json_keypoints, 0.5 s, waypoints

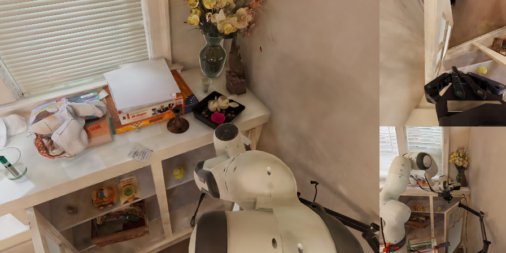R 468 -466 -98, 3 -27 -96, 61 77 -20, 2. Camera 150 3 749, 54 -43 -72, -62 -79 0
{"arm": {"points": [464.1, -433.8, 17.4, 461.0, -474.4, -96.0, 474.3, -457.7, -100.2]}}

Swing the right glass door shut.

{"arm": {"points": [430.6, -490.3, 52.2, 409.2, -528.0, -60.1, 421.8, -513.2, -65.7]}}
